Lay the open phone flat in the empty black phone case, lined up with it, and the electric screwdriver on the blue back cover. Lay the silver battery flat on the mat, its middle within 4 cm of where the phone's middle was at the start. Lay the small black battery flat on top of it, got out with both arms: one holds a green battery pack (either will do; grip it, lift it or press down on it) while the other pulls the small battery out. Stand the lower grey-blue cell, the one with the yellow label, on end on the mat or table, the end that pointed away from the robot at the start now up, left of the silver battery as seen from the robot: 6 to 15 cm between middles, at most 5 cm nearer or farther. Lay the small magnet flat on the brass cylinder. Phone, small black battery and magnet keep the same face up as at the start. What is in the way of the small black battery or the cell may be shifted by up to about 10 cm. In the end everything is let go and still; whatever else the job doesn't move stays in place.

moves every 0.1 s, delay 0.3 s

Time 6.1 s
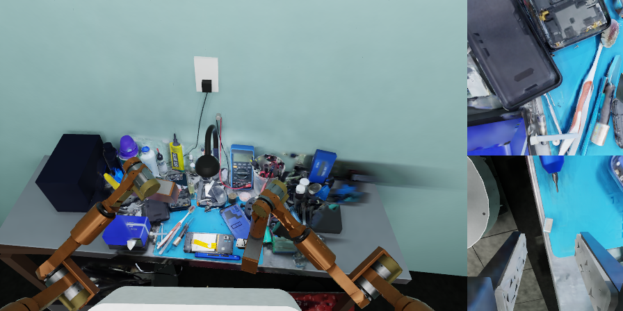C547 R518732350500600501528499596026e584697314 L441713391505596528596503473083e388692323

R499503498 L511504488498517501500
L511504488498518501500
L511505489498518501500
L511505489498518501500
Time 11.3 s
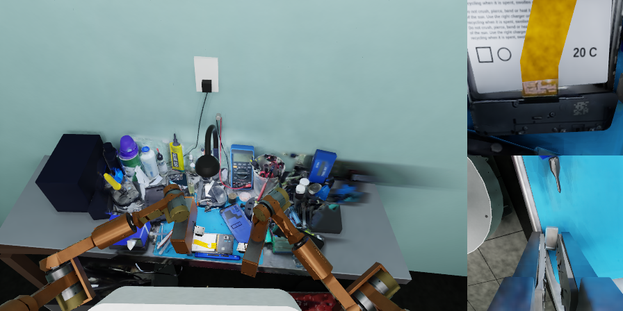C547 R518740351499600497531503595005e581701307 L467740368510599499492500400083e390689326

hold
L500500500500500500466
L500500500500500500466
L500500500500500500476
L500500500500500500476
L500500500500500500476
hold
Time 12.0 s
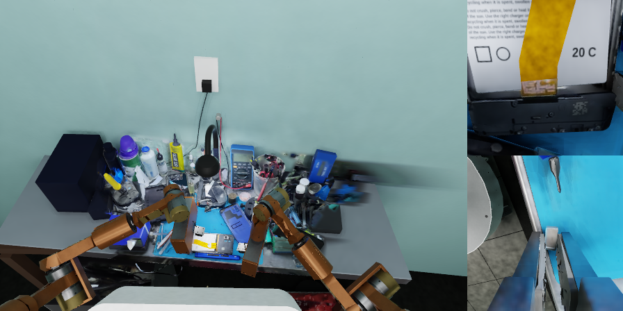C547 R518740351499600497531503595005e581701308 L467740368510599499492500400075e390689326

hold
R500489501500496500495 L499489501
R499478501501492500495 L498477502
R495477512503489500495 L495480502500495500490
R491480522504486500495 L495486502500489500490
R488484529505486500495 L495492501500485500490
R487488532506486500495 L496495501500483500490
R488489533506486500495e488486515 L495497500500482500490
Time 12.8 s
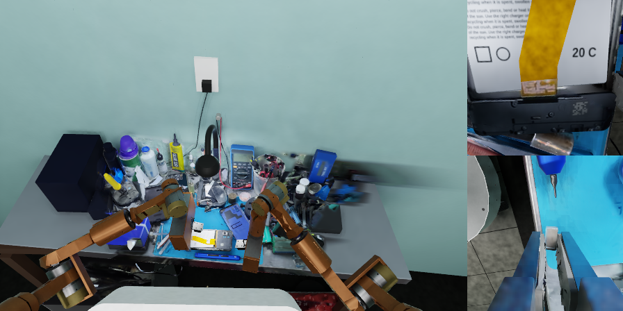C547 R517733353499600499518501598005e580698312 L465734369510600499497500400075e390688327

R488489533506486500495e486487512 L495497500500482500490
R492494519503493500495 L497498500500490500490
R494495519503494500496 L498498500500489500490
R493493528504491500496 L496498500500484500490
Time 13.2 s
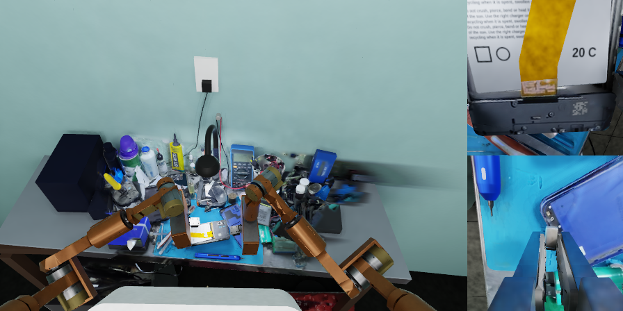C547 R512728368499600508494492600005e577691320 L462731369509600502526500403075e390690325

R493493533504493500496 L494498500500482500490
R494494532504496500496e488490506 L494498500500481500490
R496495531504497501496e487493503 L494497500500482500490
R498497531503498501496 L495497499500482500490
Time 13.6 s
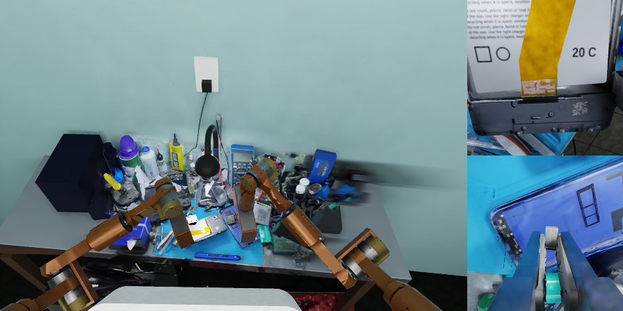C547 R509726378498599512483488598005e574687325 L461731370508600504546500411075e391692323

R497497531503498501496 L495498500500482500490
R497496531504497501496 L495498500500482500490
R498497531504497501496e490491504 L494497500500481500490
R498499530504498501496e481495497 L494497500500482500490
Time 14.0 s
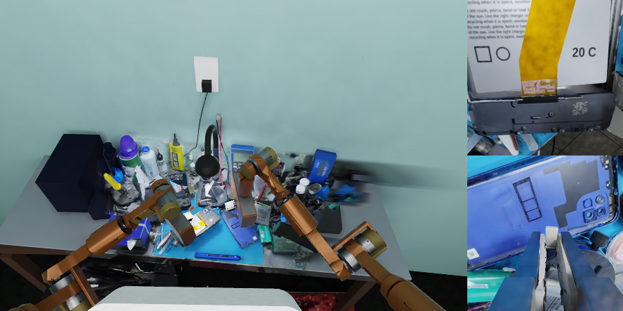C547 R508725390497599516480483596005e571683327 L459730370507600506566500425075e393694320

R497501526505499501496 L495498500500482500490
R495502522505500501496 L495498500500482500490e499501499
R497503522506500502496 L495498501500482500490e498500500
R497504521506500502496 L495498502500482500490
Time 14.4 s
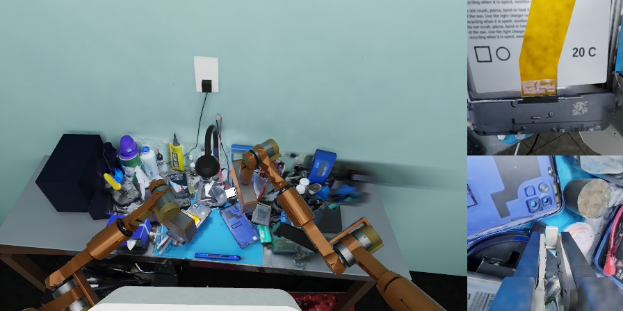C547 R508724403495597523477477594005e568680329 L456728370505600508584500446075e395696318

R499502513503500501496 L494497504501481500490
R500501503 L492496505500481500490
R500500500 L490496509500482500490
L490496512500482500490e497496507
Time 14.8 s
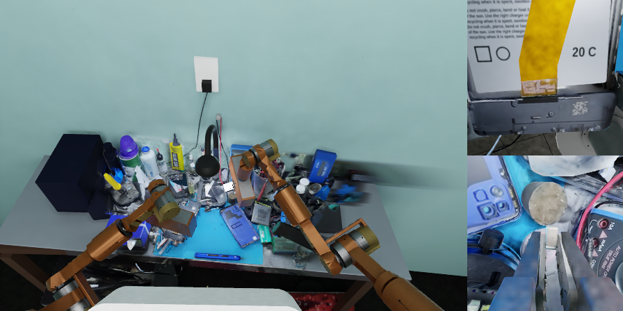C547 R506726411493595530477469592005e566679329 L454727371502600509597500474075e396696317

L488495521500482500490e495491514
L485494530500483500490
Re494502495 L492496521501490500490
Re493502494 L491499518499493498490
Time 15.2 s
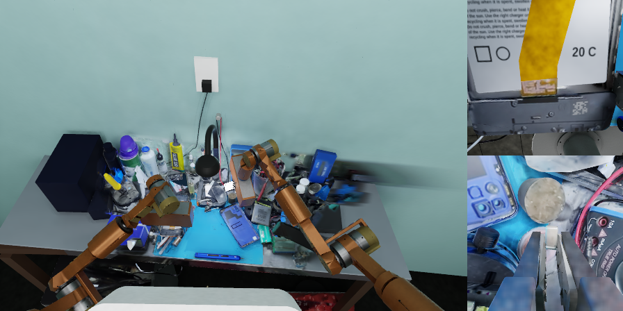C547 R506725412493595530477469592005e565679328 L450726375500600509600500501075e397695318

L487501520497493496490
L486500521497493496490
L491500515498495498490
L492500510497496497490
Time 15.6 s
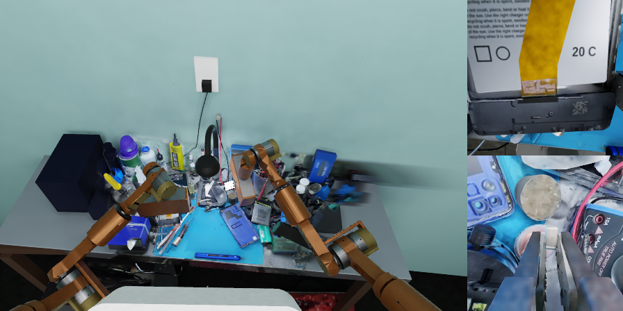C547 R507725412493595530477469592005e564679328 L445726385501600507599498515075e396692323

L492501508496497496490e489494507
L491502507497497496490e489495507
L492501506498497497490
L495501505498498498490
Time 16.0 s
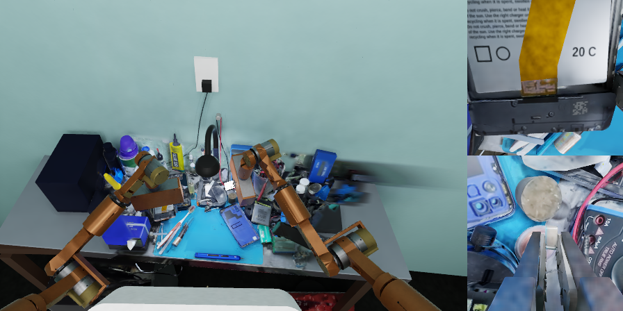C547 R507725412493595530477469592005e564679328 L441726390506600502598494521075e393690326

Re495501496 L496501504498499498490
Re495501496 L496501504498499498490
L496501503499499498490
L496500503499499498490
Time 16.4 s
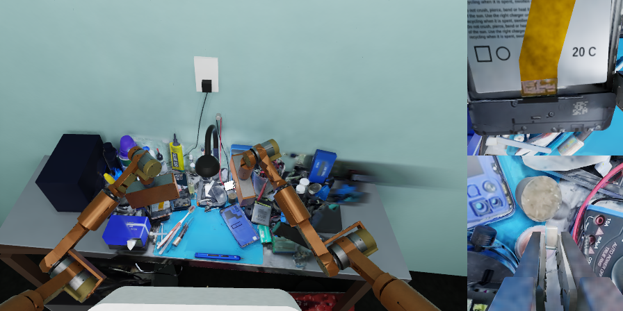C547 R507725412493595530477469592005e564679327 L439727392508600500597492525075e391689327

L497501503499499499490
L498501502
hold
hold
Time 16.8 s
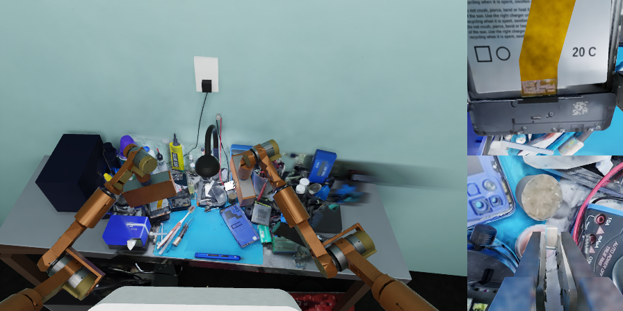C547 R507725412493595530477469592005e563680327 L437727393511599498596490526075e390688328

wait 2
R497502500 L497502499500499497490
R494504500 L494506498501498495490
R494504499 L494508498501498497490
R494505499 L495509497
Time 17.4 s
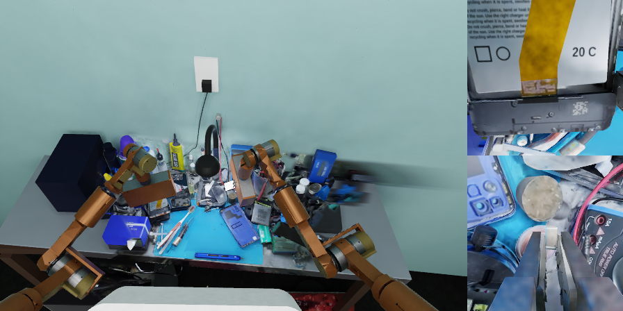C547 R506725412493595530477469592005e562680327 L437727394513599498596488527075e389689327

R494505500 L497508498
R496505500 L497506500
R498504500 L497504501
R499504500 L497502502
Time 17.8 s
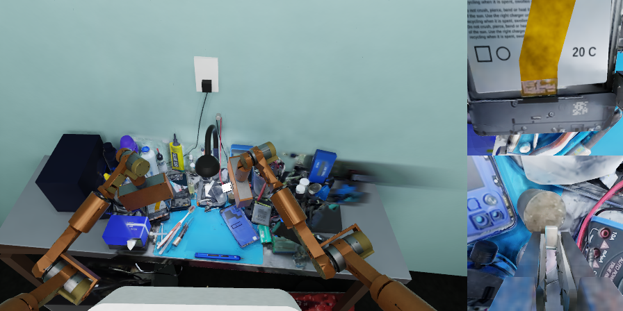C547 R504728412492595530477469592005e561679326 L435731392516599498595485529075e387691325

R499505499 L497502502
R500505499 L497502502
R500503500 L499503501502501501490
L500503500503501502490
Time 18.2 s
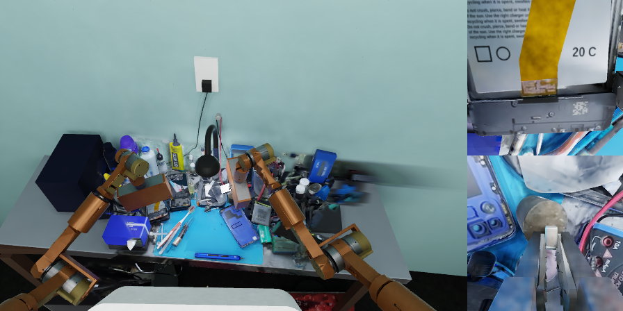C547 R503729412492595530477469592005e560679326 L434732393516599498595485528075e386691325

L499504498503500502490
L499504498503500502490
L499503499501500502490
L499502499499500502490
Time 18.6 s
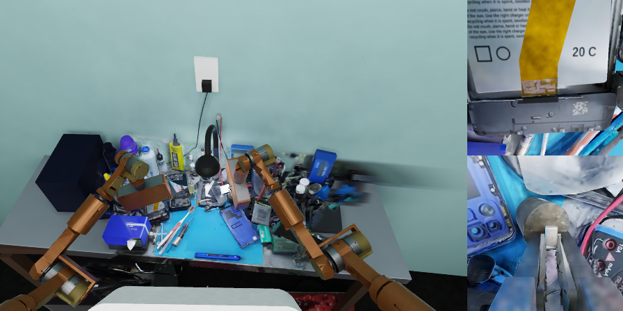C547 R503730412492595530477469592005e560679326 L433733394514599502595486527075e385692324

L499502499498500504490
L501502500498501506490
L501503500499501506490
L501503500499500506490
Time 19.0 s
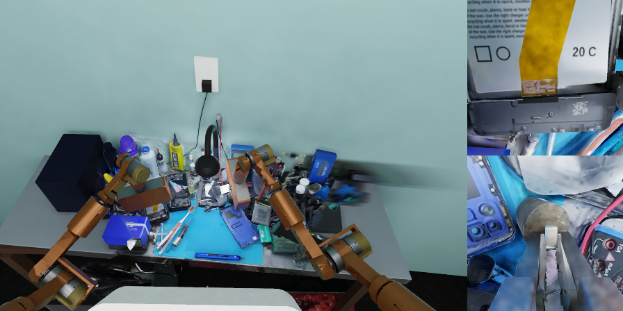C547 R503730412492595530477469592005e560679326 L432734393511599502596489526075e385692324

L501502500499500504490
hold
hold
hold
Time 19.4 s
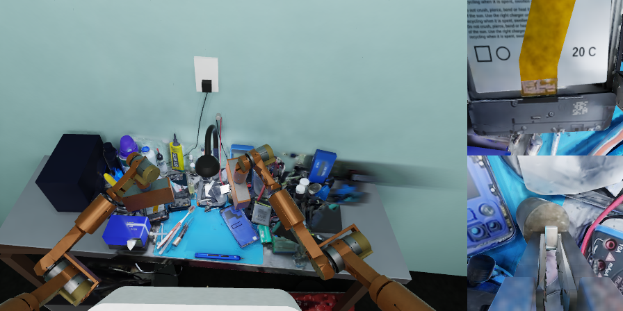C547 R503730412492595530477469592005e560679326 L433735393503600501596497526075e388690326

hold
R500500500500500500514 L500500500500500500514
R500500500500500500511 L500500500500500500510
L500500500500500500505
hold
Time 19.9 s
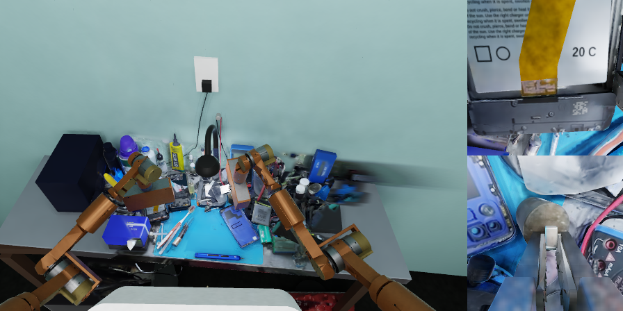C547 R503730412492595530477469592008e560679326 L433735393502600501596498526077e388690326

hold
hold
hold
hold
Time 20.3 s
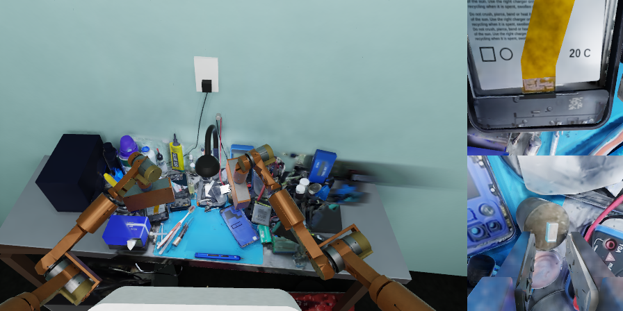C547 R503730412492595530477469592016e560680326 L433735393502600501596498526085e388690326

R502493498 L500491500
R503486496 L500483500
R506483494 L500479506502500501500
R509483491 L499478512504500502500
R507491494 L498483512504501502500
R502498499 L499490509503501501500
R500501500 L499493507503500501500
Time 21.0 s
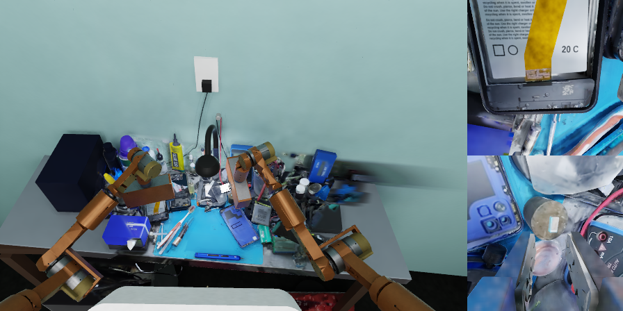C547 R504724409492595530477469592016e561680325 L433729394501600502597498526085e389688328

L499494506
L499495505502500501500
L500496505
L500497504501500501500
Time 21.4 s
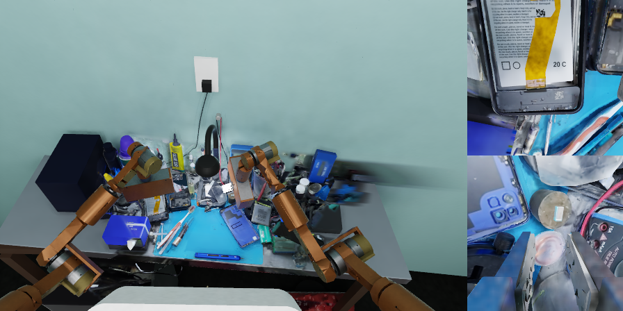C547 R505723408492595530477469592016e562681325 L433724398500600506597499525085e389686330

L499496504
L499496504501501501500
L499498502
hold
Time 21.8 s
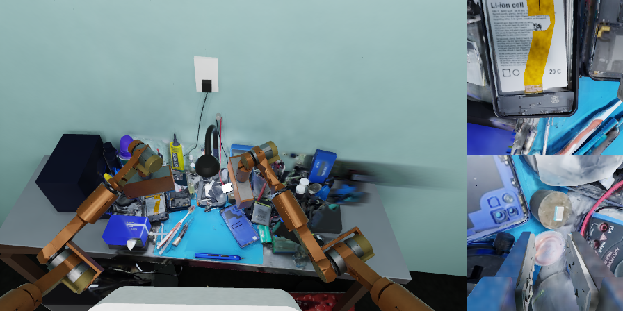C547 R505723408492595530477469592016e562681325 L433722400499600508597499525085e389685331

hold
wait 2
R500499485497503502520
R501499470494507504520
R502500464493508505506
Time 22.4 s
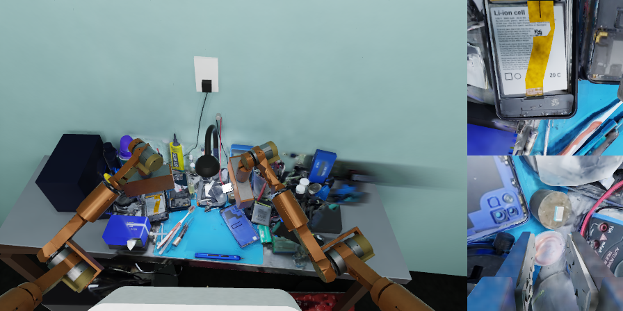C547 R505723408492595530476469592016e562682324 L433722401498600509597500525085e389685332

R501500478496504503500
R495501478496503501500
R490501470495504501500
R488500466494504502500
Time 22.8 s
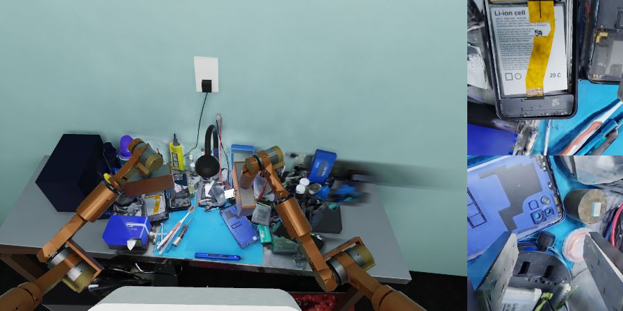C547 R507723397490597524487475596036e562686319 L432722401498600509597500524085e389685332

R493500479496502501500
R492501479497503501500e500503496
R489501471495504501500e499505493
R487501466494504501500
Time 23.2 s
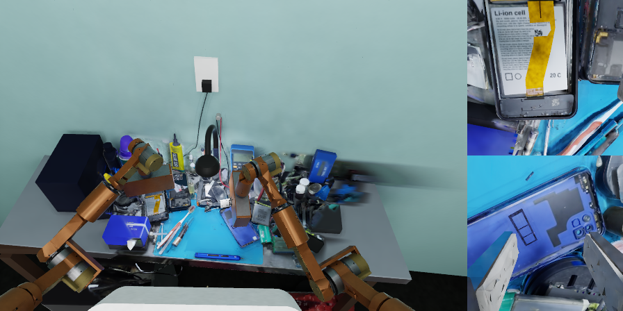C547 R502723386489598517491482598036e559689315 L432722401498600509597500524085e389685332

R492500480497502501500
R492501480497502501500
R489502471495504501500
R488503468494504501500e499505492
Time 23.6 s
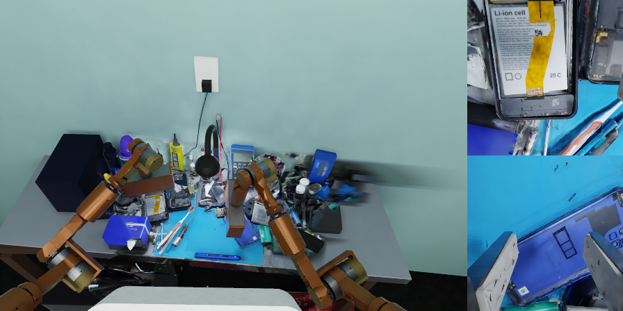C547 R497723375488599512496488599036e557690312 L432722401498600509597500524085e389685332

R492502479496503501500e505503499
R494505485498502501500
R495508486498502500500
R495509486498502500500
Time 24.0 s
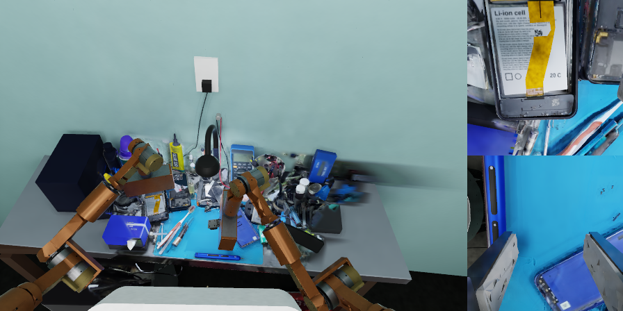C547 R493724364486599506502494600036e556692308 L432722401498600509597500524085e389685332

R496507488498502500500e505503500
R497505490e508502504
R498504493
R499503495499501500500
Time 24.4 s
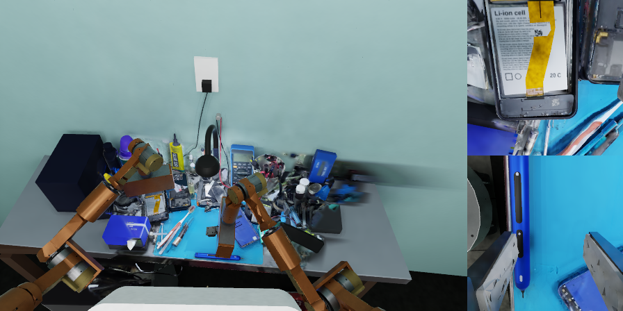C547 R491728359487599503506497600036e556694306 L432722401498600509597500524085e389685332

R498503496
R498503496
R499502495499501500500e506500505
R499502495e508500507
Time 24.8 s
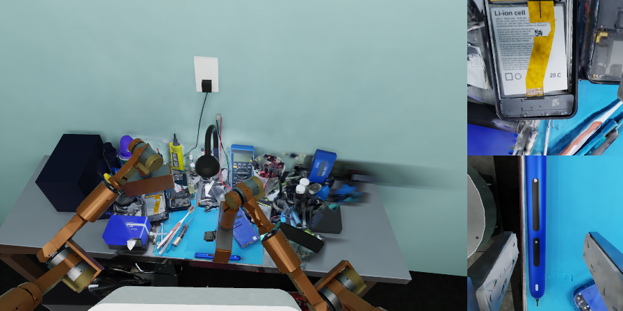C547 R491729357487599503506498600036e558694306 L432722401498600509597500524085e389685332

R499502497
hold
hold
hold
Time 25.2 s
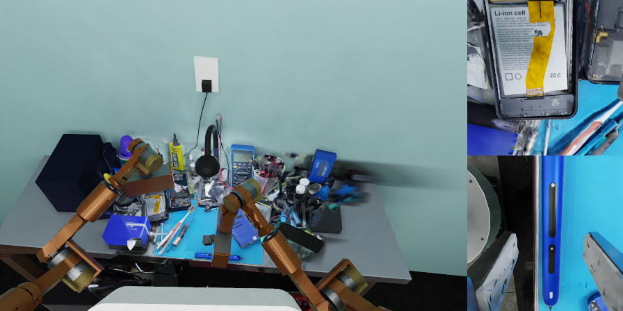C547 R490730354486599501507499600036e559695307 L432722401498600509597500524085e389685332

hold
R501507501
R502513501
R502513500499499500500
R502511500
R501509501e508501504
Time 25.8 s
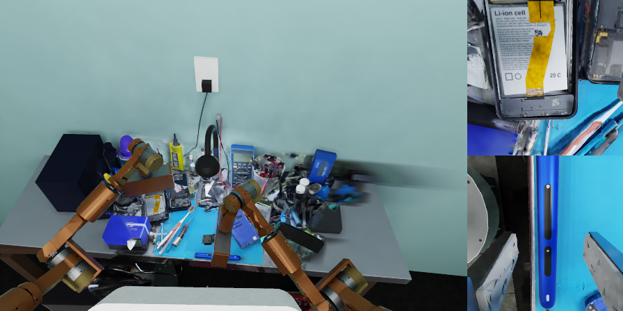C547 R490732355486599502507499600036e560695307 L432722401498600509597500524085e389685332

R500507500e508501505
R501506500
R500505500
R500505500
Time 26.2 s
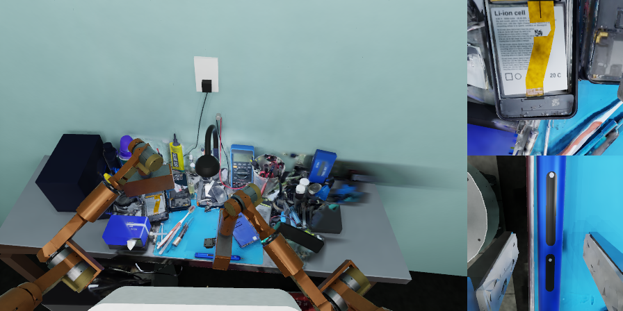C547 R490736355486599501506500600036e562696306 L432722401498600509597500524085e389685332

R500505500
R501505500
R501502500e505500504
Re505499504
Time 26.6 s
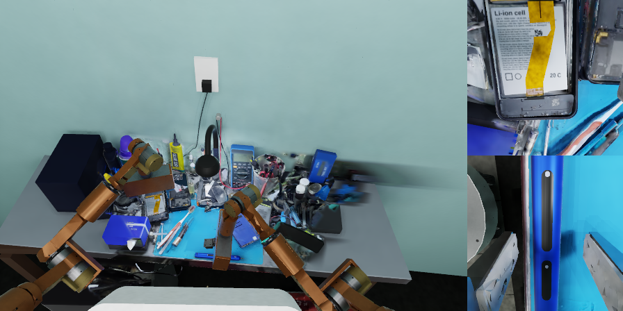C547 R490738355486599502506499600036e563696307 L432722401498600509597500524085e389685332

hold
hold
hold
R499500500500500500464
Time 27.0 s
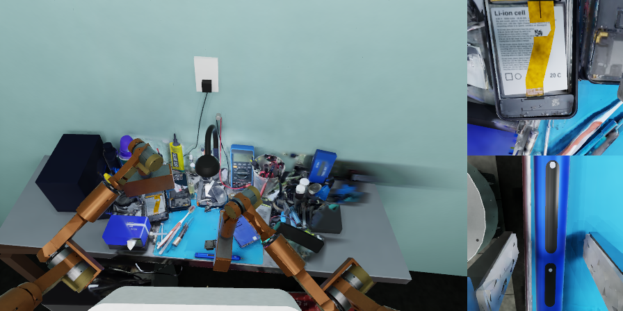C547 R491739355487599501506500600036e564696307 L432722401498600509597500524085e389685332

R499500500500500500464
R500500500500500500483
R500500500500500500486
R500500500500500500486
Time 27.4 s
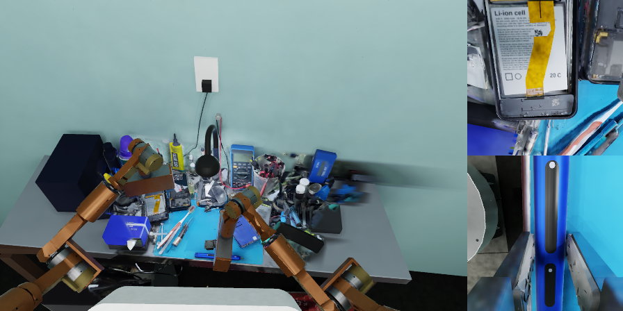C547 R491739355487599501506500600015e564696308 L432722401498600509597500524085e389685332

R500500500500500500486
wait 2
R501486501
R501471503
R502476509502507500490
R504488512504515499490
R507496515504518498490
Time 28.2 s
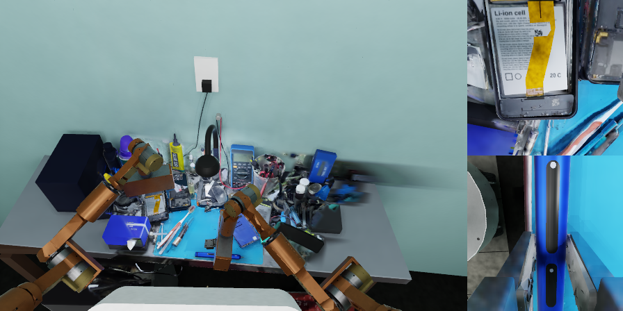C547 R491734356487599501506500600015e563695308 L432722401498600509597500524085e389685332

R507499516503518498490
R507500517503518498490
R507499518504518498490
R507499518504518498490e499496506
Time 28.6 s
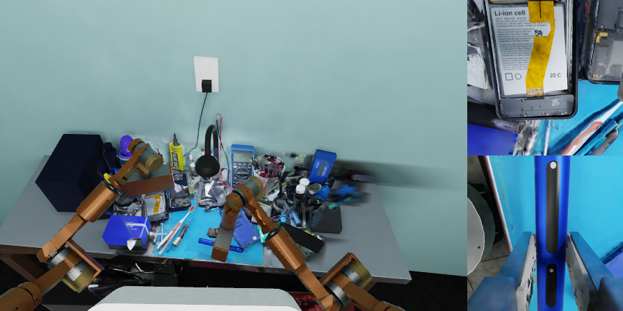C547 R493730361489599508528495596015e562694310 L432722401498600509597500524085e389685332

R508500517503519497490e499495507
R508500518504519497490
R507499518504518498490
R508499518504518498490
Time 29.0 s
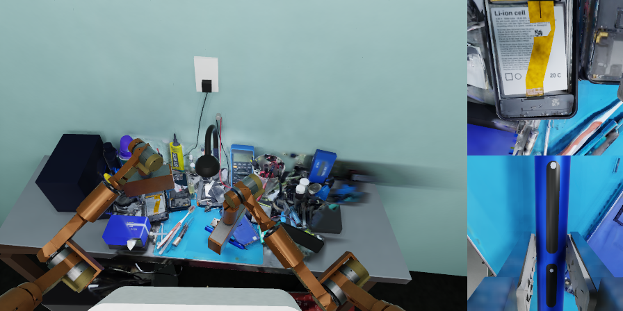C547 R497730369497599515556489582015e561693311 L432722401498600509597500524085e389685332

R508499517504518498490
R507500517503518498490
R507502516503518498490
R506506515502511499490
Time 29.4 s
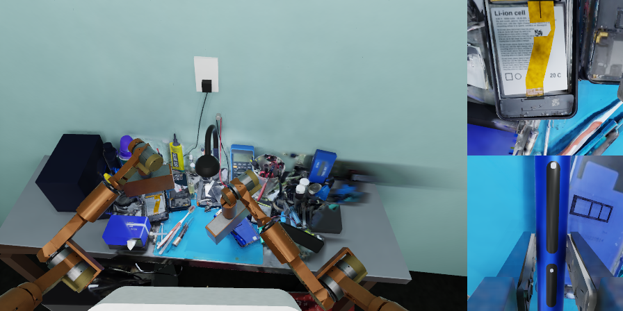C547 R501730376505598521576482563015e559690313 L432722401498600509597500524085e389685332

R505508512501503499490
R505508510
R504506509
R503503505
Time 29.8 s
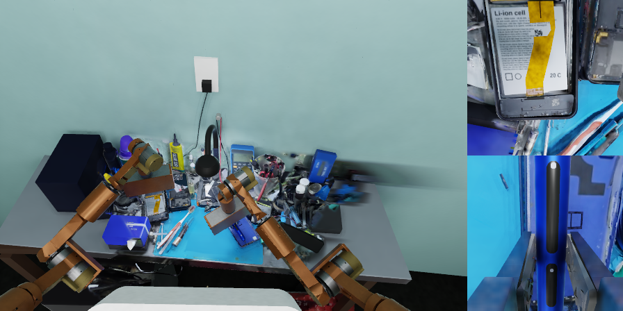C547 R503732382510597522585479549015e557688314 L432722401498600509597500524085e389685332

R502504502
R501505502
R501505502e505500504
R501505502e505500504
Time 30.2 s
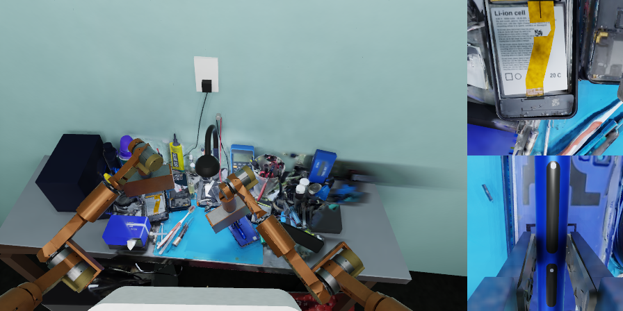C547 R504734384511597523585479549015e557688315 L432722401498600509597500524085e389685332

R502505502
R501504502
R501504502
R500502501
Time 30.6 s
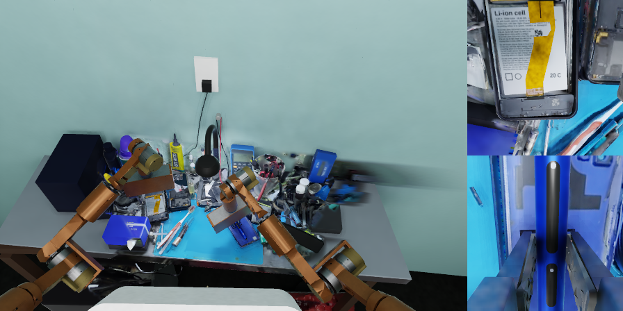C547 R504736385511597523585479549015e558688316 L432722401498600509597500524085e389685332

hold
hold
hold
R501500500500501500518
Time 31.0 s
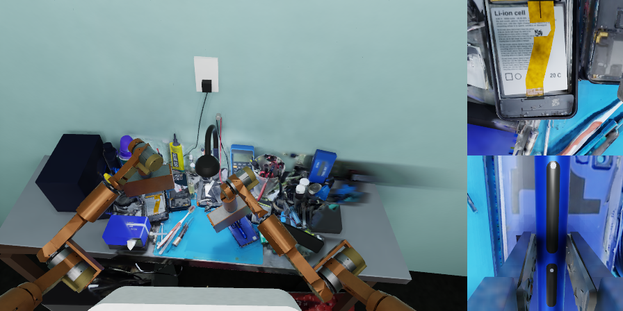C547 R505737386511597523585479548015e558688316 L432722401498600509597500524085e389685332

R500500500500501500518
R500500500500500500509
hold
hold
hold
